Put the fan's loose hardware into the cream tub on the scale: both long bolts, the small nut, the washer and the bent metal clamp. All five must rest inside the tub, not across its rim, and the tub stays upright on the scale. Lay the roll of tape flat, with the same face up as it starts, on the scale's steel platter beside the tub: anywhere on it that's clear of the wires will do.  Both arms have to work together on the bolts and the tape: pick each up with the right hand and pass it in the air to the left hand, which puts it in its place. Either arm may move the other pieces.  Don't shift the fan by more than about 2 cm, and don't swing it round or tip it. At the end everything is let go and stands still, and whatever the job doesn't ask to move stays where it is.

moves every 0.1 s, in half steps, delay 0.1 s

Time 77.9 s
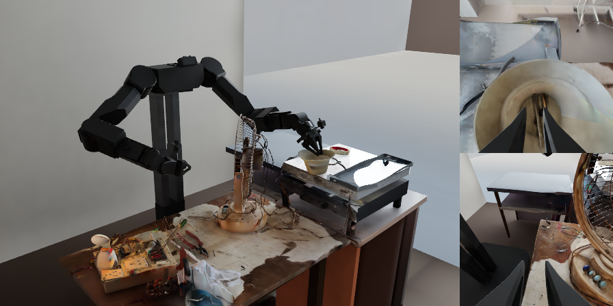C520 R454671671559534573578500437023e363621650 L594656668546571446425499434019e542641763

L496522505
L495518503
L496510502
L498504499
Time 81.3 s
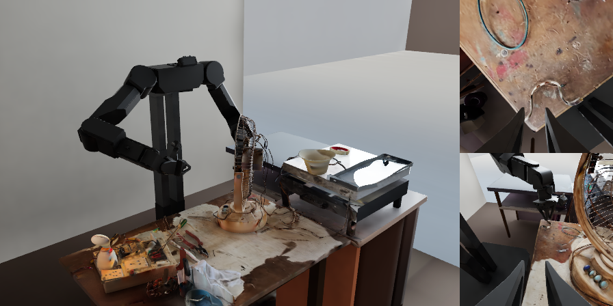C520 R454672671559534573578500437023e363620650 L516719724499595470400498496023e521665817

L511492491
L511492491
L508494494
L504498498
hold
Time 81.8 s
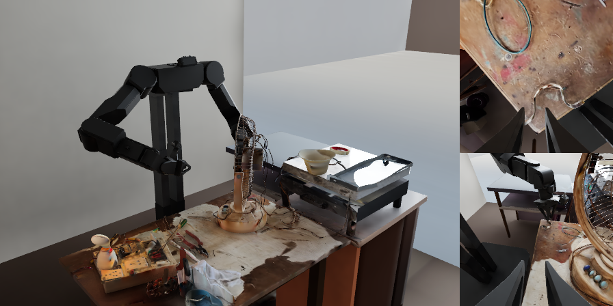C520 R454672671559534573578500437023e363620650 L517718723501595469400500496023e522665816

hold
L502500494500504500500
L502500491500508500500
L504510493
L503522500
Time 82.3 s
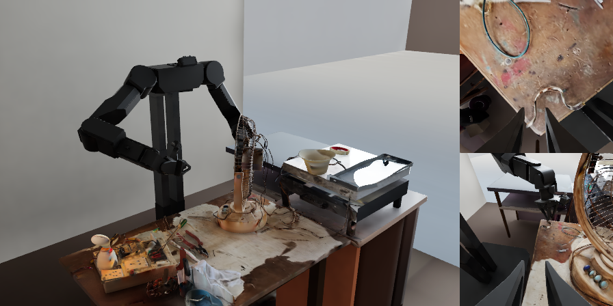C520 R454672671559534573578500437023e363620650 L517718722501595469400501500023e523665815

L499532504
L496536505
L496530505
L496524507
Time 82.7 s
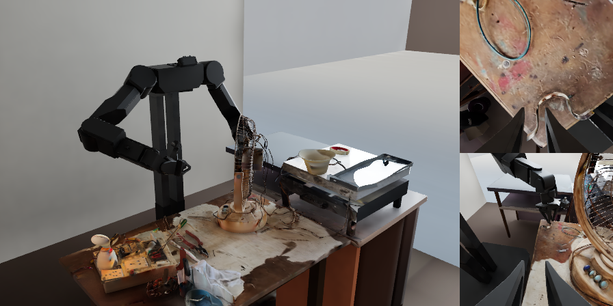C520 R454672671559534573578500437023e363620650 L517723721500595469400500500023e522665814

L496514505
L495510506
L495506503502500501477
L496506505502500501477
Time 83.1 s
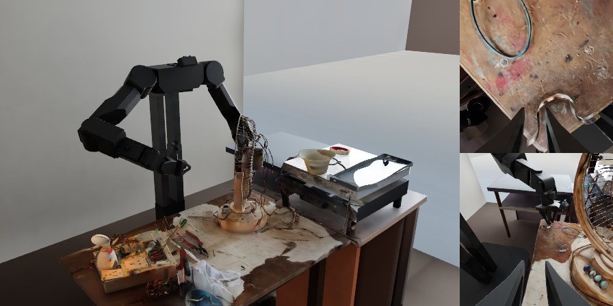C520 R454672671559534573578500437023e363620650 L518724721500595469400500500016e522665814

L495506503502500501490
L496506505
L496504505
L497504503
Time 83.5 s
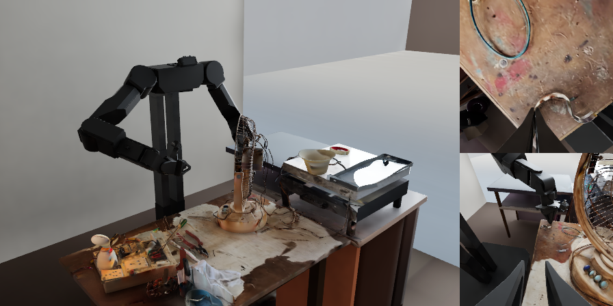C520 R454672671559534573578500437023e363620650 L517724721500595469400500500002e522665814

L497502503
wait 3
L500478500
L500454500
L513412498487496499499
L524378494476494497499
L563362494461486495499
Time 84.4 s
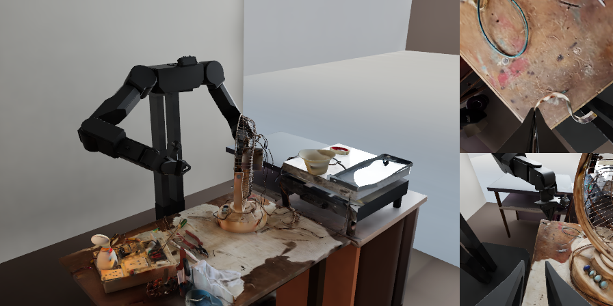C520 R454672671559534573578500437023e363620650 L519713722501594466400500497002e524663817

L577366491450482496499
L588372476461478493499
L583376453473478495499
L579368425473482495499
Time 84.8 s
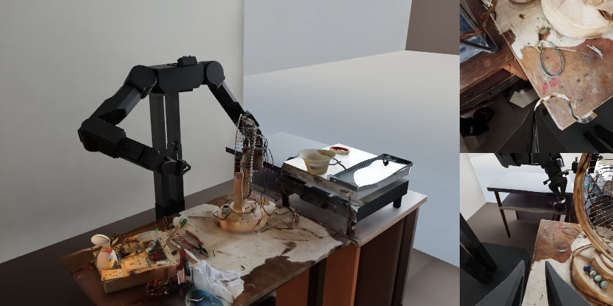C520 R454671671559534573578500437023e363620650 L535693719509584446402499482002e528659821

L585360418471480491499
L586370424475480492499e529496424
L586384426481480494499
L599392427489478498499
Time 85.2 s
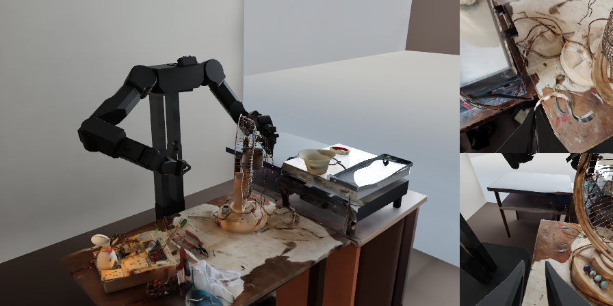C520 R454671671559534573578500437023e363620650 L549671705519575437404500471002e533657810

L608398432494478498499
L614406427502474501499
L614418427509474505499
L614444419522470517499e558396373
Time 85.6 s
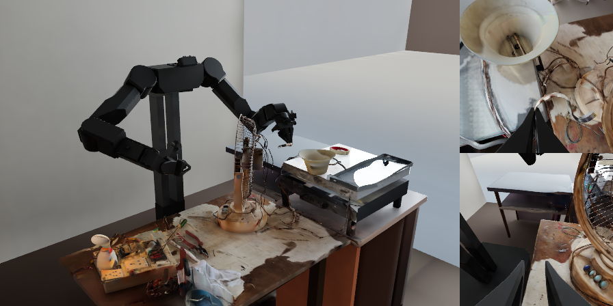C520 R454671671559534573578500437023e363620650 L569652691529575441410500456002e542649789

L614474422537466525499e550370361
L599512427540470527499
L584542438537472527499
L557576465525482520499
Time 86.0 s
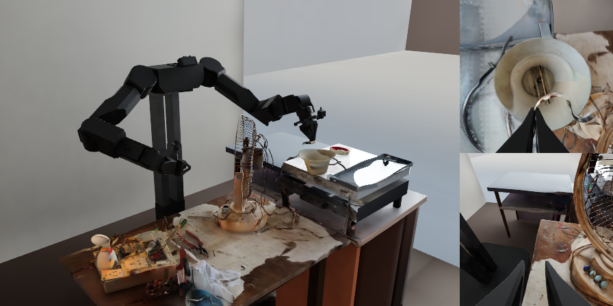C520 R454671671559534573578500437023e363620650 L589646674527589463421499439001e550628763

L540592485516488512499
L524582500509492508499
L517562502506494505499
L508522497
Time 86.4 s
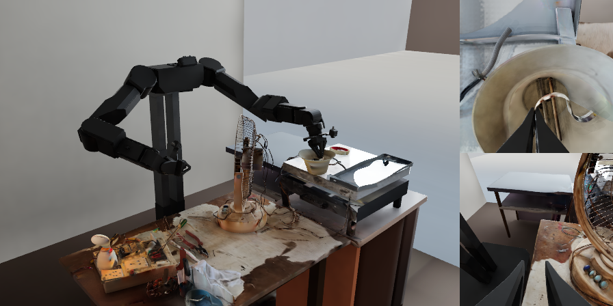C520 R454671671559534573578500437023e363620650 L596664670522594474425499434001e547620751

L501496496
L502484494
L505484494
L504486495
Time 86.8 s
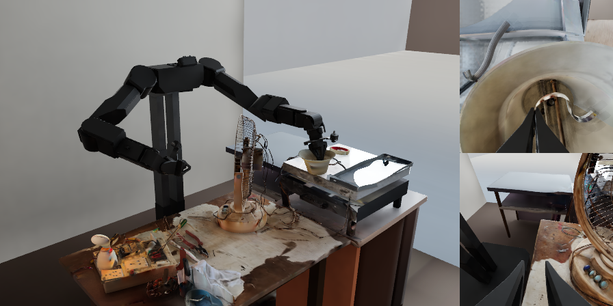C520 R454671671559534573578500437023e363620650 L596665670521595475425499433001e546620750

L501488496
L501490496
L501492496
L500492497
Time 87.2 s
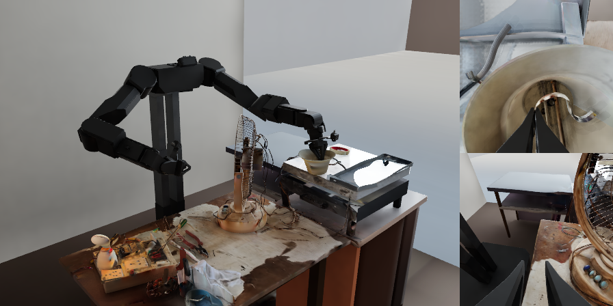C520 R454671671559534573578500437023e363620650 L596664670522594475425499433001e546619750

L500496497
hold
hold
L500498500498500499516
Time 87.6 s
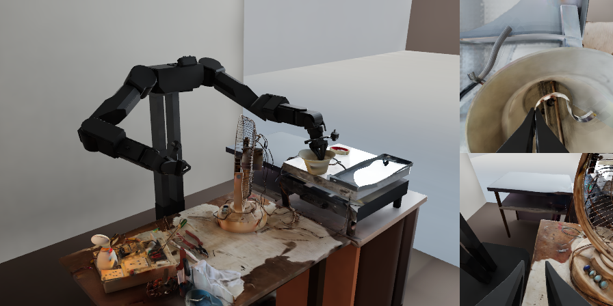C520 R454671671559534573578500437023e363620650 L597664669522594475425499433001e547619750

L500498500498500499516
L500500500500502500512
hold
L502504504
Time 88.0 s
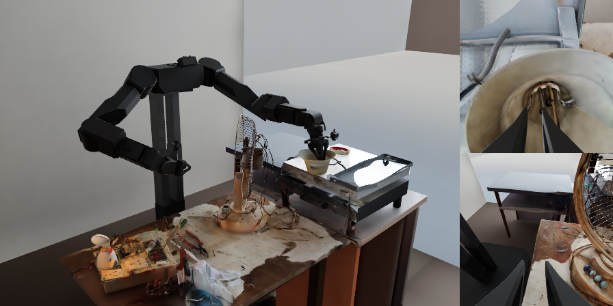C520 R454671671559534573578500437023e363620650 L596663669522594474425499434016e547619750

hold
L500504503
L499504502
L496486505
L492470509
L488434514
L482418521
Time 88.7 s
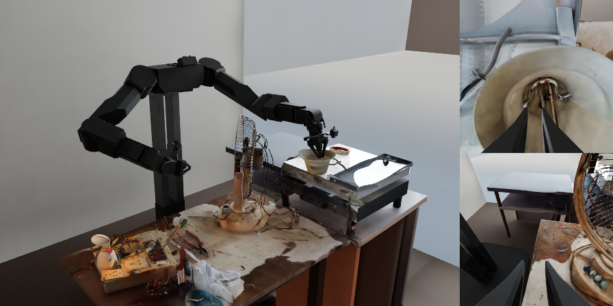C520 R454671671559534573578500437023e363620650 L594657671521595476426499433016e548619752

L472420529494502495500
L463426534494502495500
L466452529495504496500e532480555
L480468525501506493500
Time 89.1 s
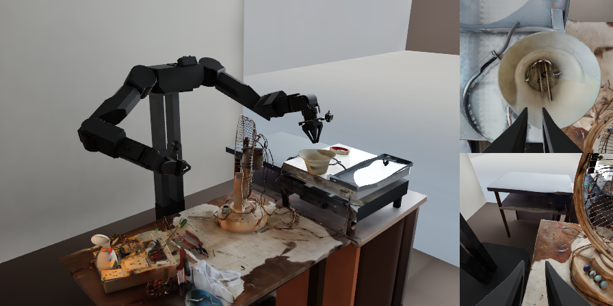C520 R454671671559534573578500437023e363620650 L589645677519595474427496432016e551620759

L492482515502504491500
L494476498497504495500
L497486495
L498492496
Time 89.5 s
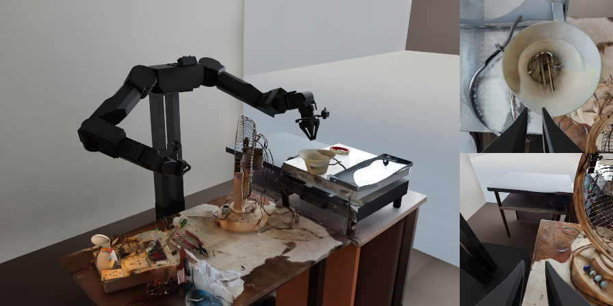C520 R454671671559534573578500437023e363620650 L588644680522594474425499433016e554617765

L498492496
L498492496
L498492496
L498494499
hold
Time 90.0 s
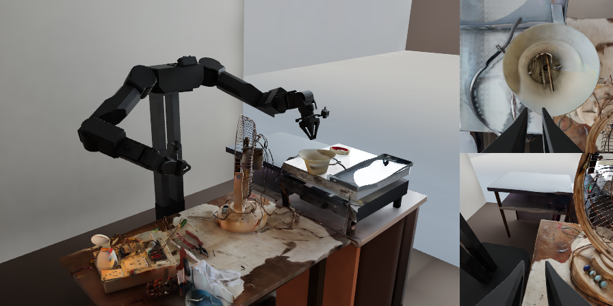C520 R454671671559534573578500437023e363620650 L588643680522594474425499434016e554617764

hold
hold
hold
hold
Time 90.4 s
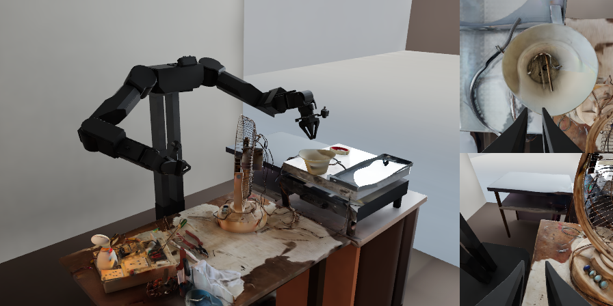C520 R454671671559534573578500437023e363620650 L587643679522594474425499434016e554617764

hold
hold
hold
hold
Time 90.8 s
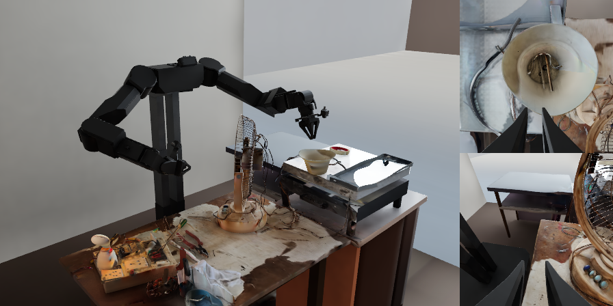C520 R454671671559534573578500437023e363620650 L587643679522594474425499434016e554617764

hold
hold
hold
hold
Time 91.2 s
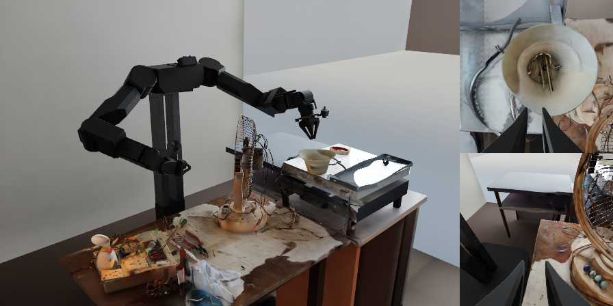C520 R454671671559534573578500437023e363620650 L587643679522594474425499434016e554617764

hold
hold
hold
hold
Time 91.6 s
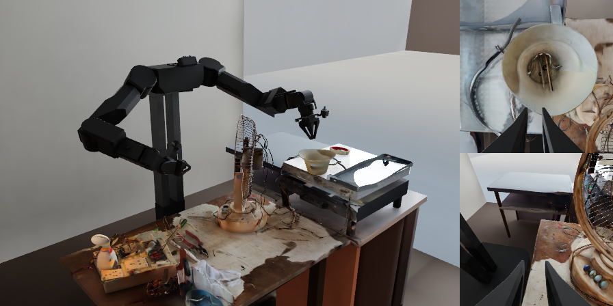C520 R454671671559534573578500437023e363620650 L587643679522594474425499434016e554617764

done
